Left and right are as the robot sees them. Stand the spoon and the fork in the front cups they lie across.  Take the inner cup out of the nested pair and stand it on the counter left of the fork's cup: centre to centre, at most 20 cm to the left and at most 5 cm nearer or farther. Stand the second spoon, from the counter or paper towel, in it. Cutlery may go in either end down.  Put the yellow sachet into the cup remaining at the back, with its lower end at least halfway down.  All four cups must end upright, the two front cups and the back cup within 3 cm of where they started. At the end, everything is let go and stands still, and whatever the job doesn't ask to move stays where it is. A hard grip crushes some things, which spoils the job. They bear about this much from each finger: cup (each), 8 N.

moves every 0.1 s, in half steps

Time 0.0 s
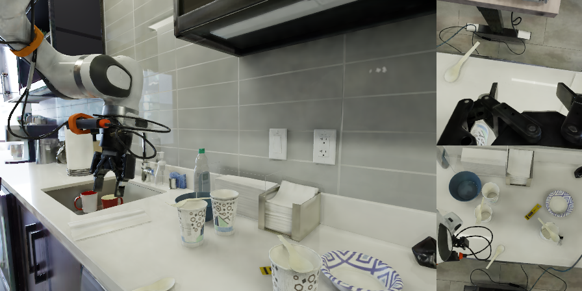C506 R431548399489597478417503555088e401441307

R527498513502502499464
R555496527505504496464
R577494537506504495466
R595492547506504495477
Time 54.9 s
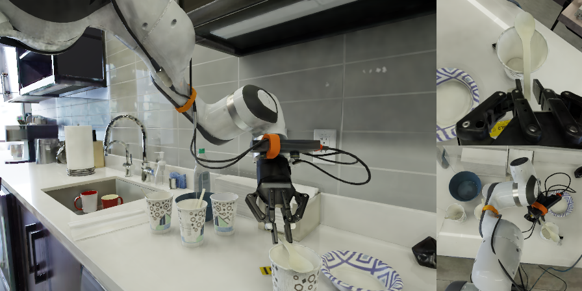C506 R531560366501582442400500498024e442460338

R500500500500500500476
R500500500500500500476
R500500500500500500479
R500500500500500500490
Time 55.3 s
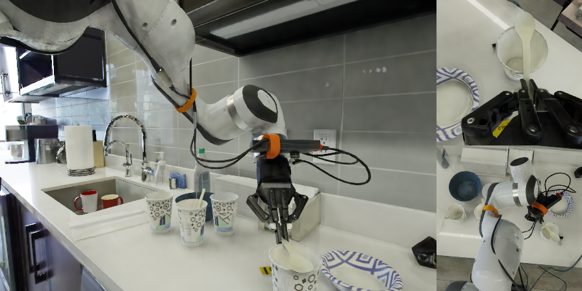C506 R531560366501582442400500498009e442460338

R500500500500500500491
R500500500500500500491
R500500500500500500491
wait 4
R501470502507502500491
R502440503514504499491
R505428506532506499491
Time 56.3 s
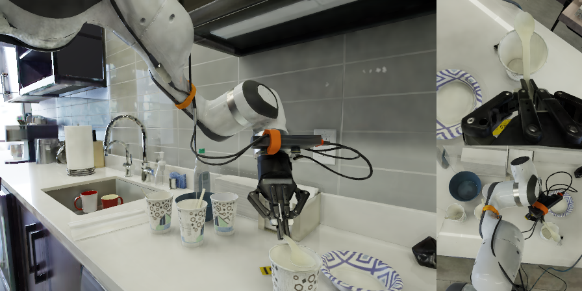C506 R532558366502582443400501499009e441459338

R503426510544508499491
R501436512553506501491
R500448510557506500491
R498456511558506501491
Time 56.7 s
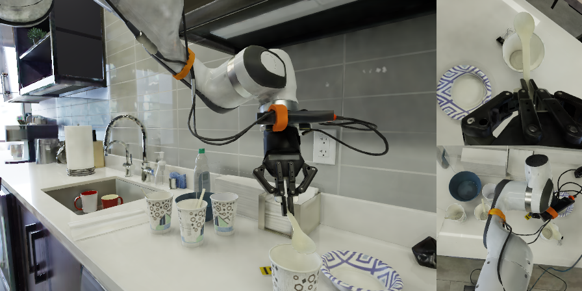C506 R534546368501594466400503506009e436452328

R497460512559504499491
R498460514559504499491
R499458516559504499491
R499456516558504497491
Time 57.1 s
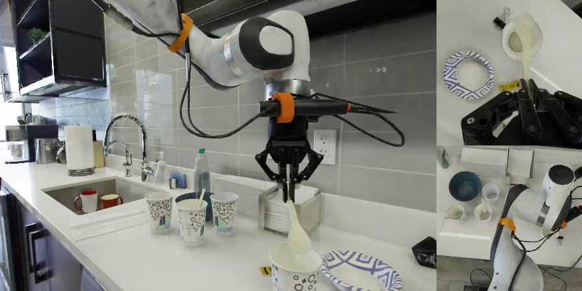C506 R534540369501600490401502511009e430447320

R502456513558504497491
R504454512556504495491
R506454511558506494491
R506468508542502496491
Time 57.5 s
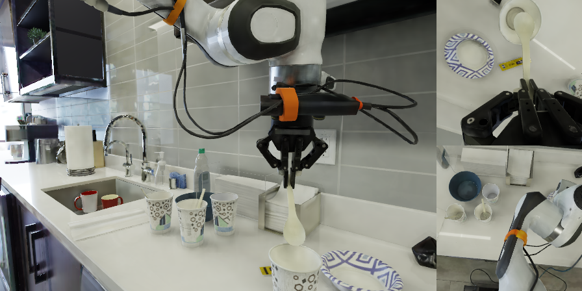C506 R535533371503598518401500516009e424444313

R504482505525500497491
R504492505513498498491
R506498511508496497491
R507500510508496497491
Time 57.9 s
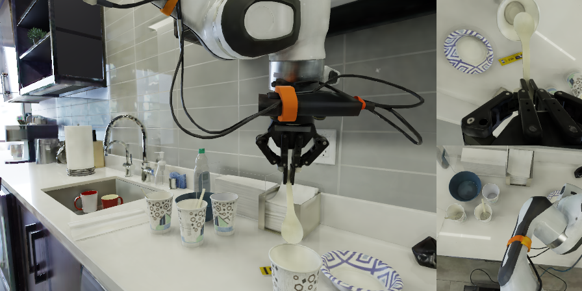C506 R534531371504596526402499518009e422444311

R508500511508496497491
R508500507506496498491
R505500504
R506500501
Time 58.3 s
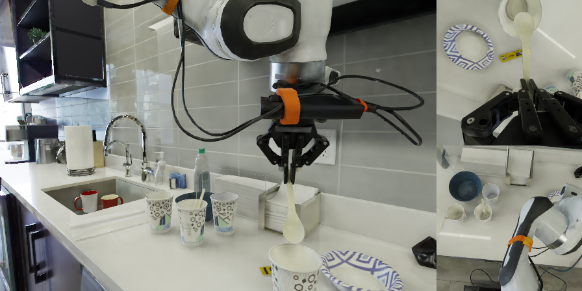C506 R535530372505596529401500516009e422444311

R504500502
hold
hold
hold
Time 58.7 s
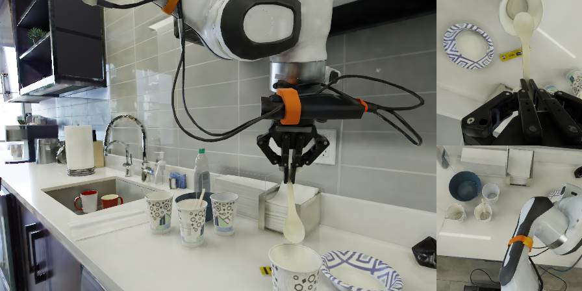C506 R535531372505596529401500516009e422444311

hold
hold
hold
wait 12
R496524485512500499491
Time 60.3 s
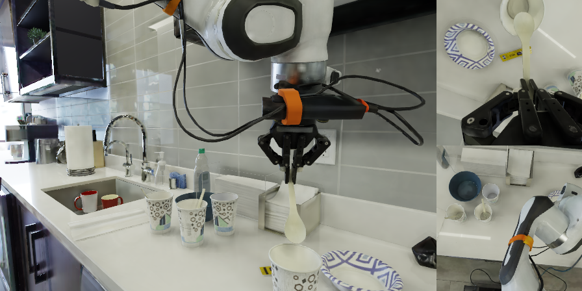C506 R536531372505595530401500516009e422444311

R496546471525500497491
R493574460534500495491
R489588451531500495491
R484584455525500494491
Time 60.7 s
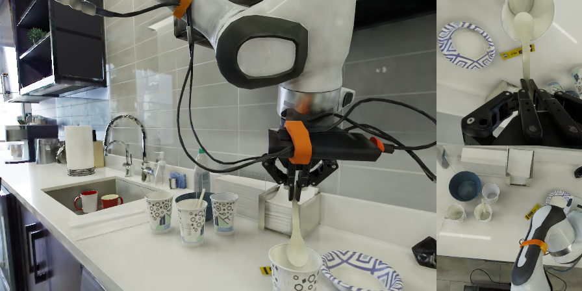C506 R537540368506589544401499516009e423444310

R483558470515500494491
R483546480512498496491
R484538485511498494491
R486536485511498494491
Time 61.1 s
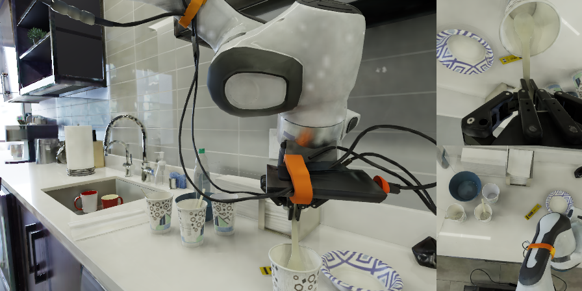C506 R536547366507586551401499516009e424444309

R488538481509500496491
R488534481508500497491
R488530484
R489526486505498496491
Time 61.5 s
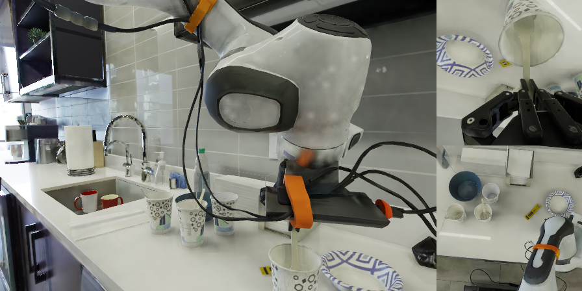C506 R535551364508583555401499516009e425444310

R489524486
R489524486505500496491
R489520486
R489516488502500499515
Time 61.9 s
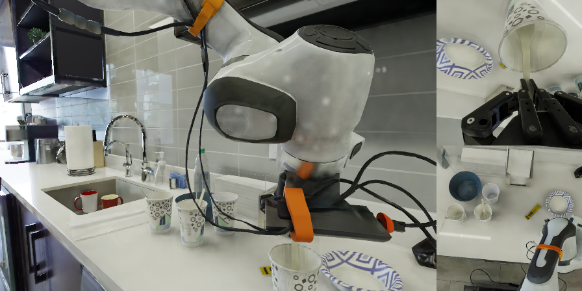C506 R535553363509582556401499516009e426444310

R490512490500498497515
R491508492500498497515
R490506493500500497506
R490506490
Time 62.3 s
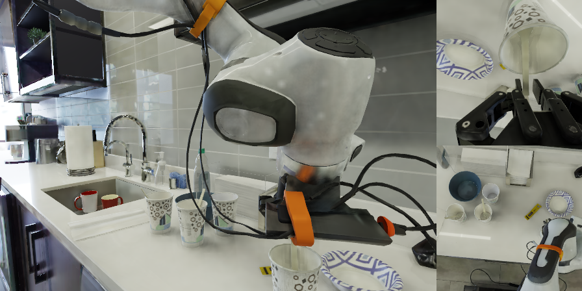C506 R535554363509582557401500516024e426445310

R490504493
R491502494
R492496499
R494494502
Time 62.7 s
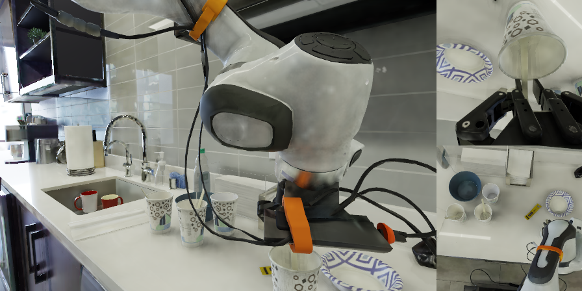C506 R535556362509582556401500516024e426445310

R495492504
R497492502
R498496501
hold
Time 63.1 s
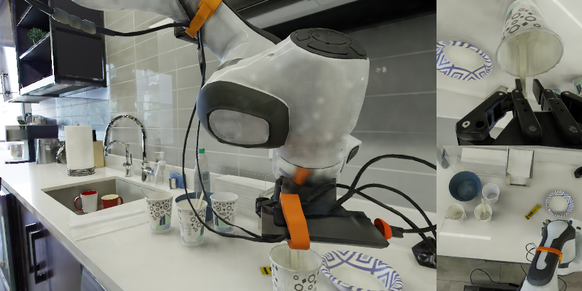C506 R534554362510582557401501516024e425444309

hold
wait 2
R499464496485506504500
R496426491472510506500
R495420504473526507500
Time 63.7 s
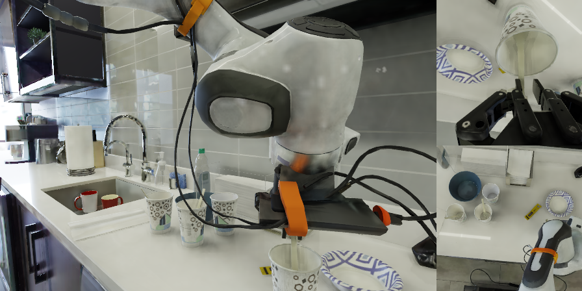C506 R534551361510586550402500519024e422443308

R494424519481540504500
R491454529490550503520
R485484531494554505520
R481502532495556504518
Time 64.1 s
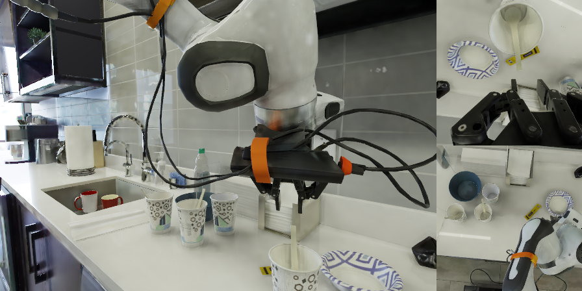C506 R533542366520588543409501541040e415442306

R482508533498556504508
R482506533498558501500
R485504534500558503500
R484502532500558503500
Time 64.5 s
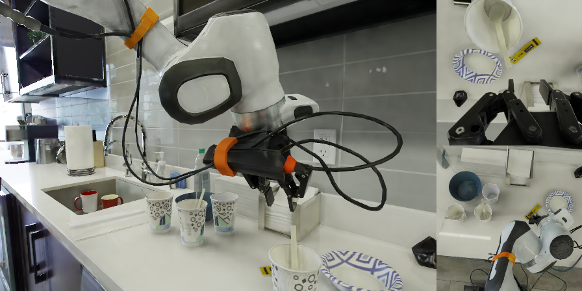C506 R531543372531589535424501565044e412442307

R485502531500558503500
R489504528500558500500
R490508527500558500500
R490514527500558500500
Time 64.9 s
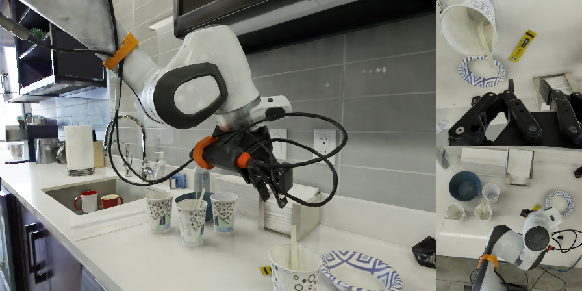C506 R529543378539588525445501584044e411442309

R492520526501558502500
R496534528501558502500
R500546530503560500500
R505570524501548502500
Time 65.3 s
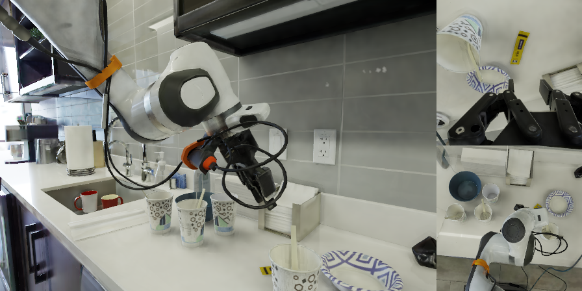C506 R526547382546588514470501595044e411442312

R510588520501538502500
R518594517501530502500
R524572515501520502500
R525564514502514503500
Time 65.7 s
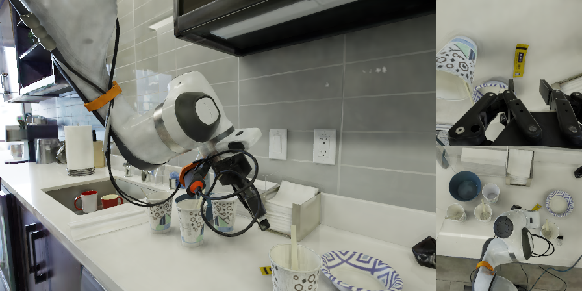C506 R524559383546588507483501599044e418443315

R526554511503508500500
R524550509
R522548506
R522542506
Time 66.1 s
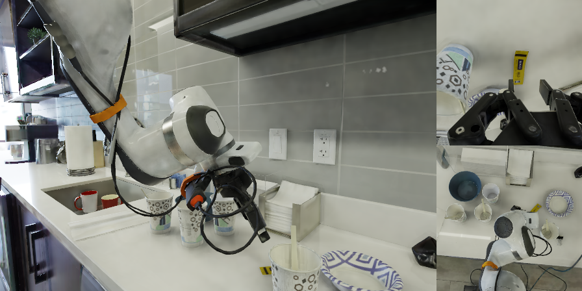C506 R525565384546588507484500599044e424445316

R524536505
R524532502
R524528502
R524528502
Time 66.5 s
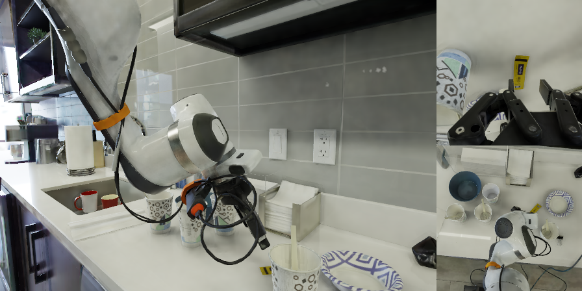C506 R525569384546588508484500599044e427446317

R522528503
R522524503
R521518504
R521512504
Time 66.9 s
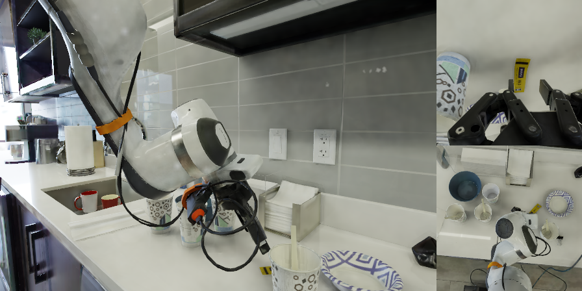C506 R525571384546589508485499599044e429446317

R520510503
R520508503
R520508503
R517508502
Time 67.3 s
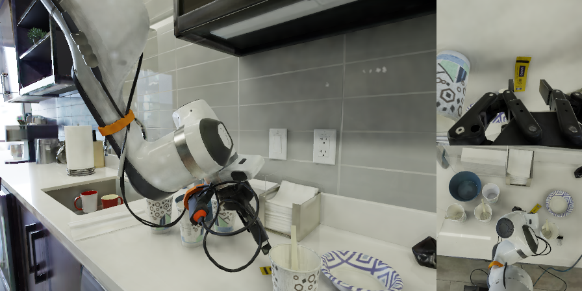C506 R526572384547588507485499599044e430447317

R512508503
R505506504
hold
hold
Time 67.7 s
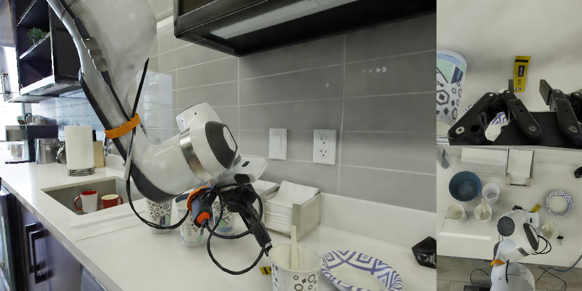C506 R528573385546588508486499599044e432448318

R499496496
R498496494
R498496494
R498496494
R498496494
R499496496
R498496497
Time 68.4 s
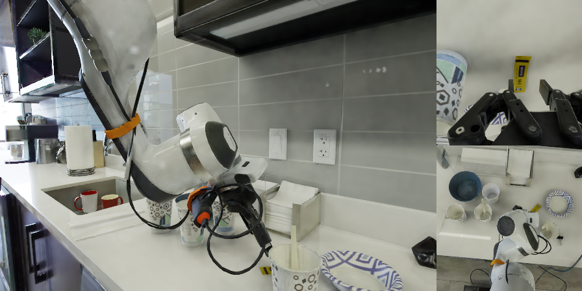C506 R528573385546588507486500599044e433448318

R498496497
R502516499
R506536501
R507550502
R508552507
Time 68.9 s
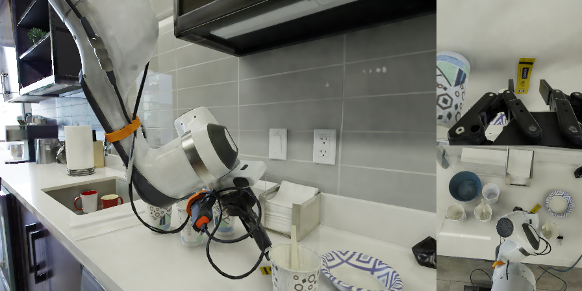C506 R528575383548588506486501599044e434448318

R511552512
R512546516
R513542518
R510538517505496504500
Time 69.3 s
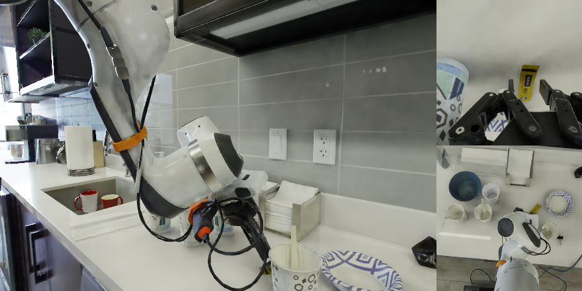C506 R529580383548588505486502599044e437450319

R509532518505496504500
R508530517505496504500
R508530517505498504500
R506528518507498502500
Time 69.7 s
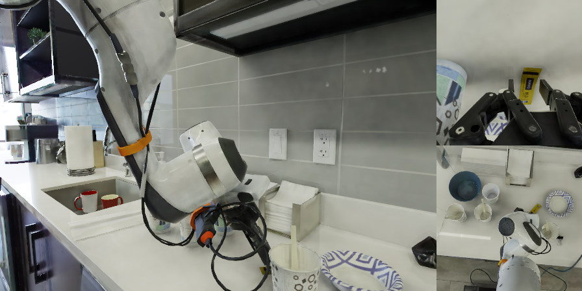C506 R530582383547588504486503599044e440451320

R506528518507498502500
R503524518507498502500
R503522518505498504500
R500518517505498504500
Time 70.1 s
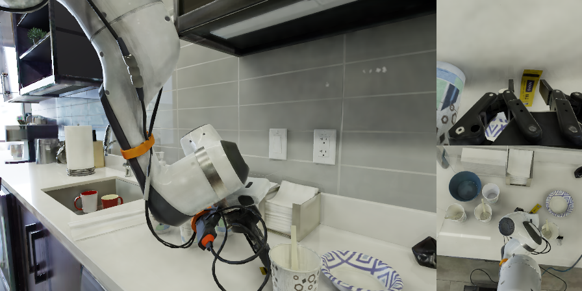C506 R530584383548588504486503599044e441452321

R500516517507498502500
R501516514505498504500
R501516514505498504500
R501514512505498504500
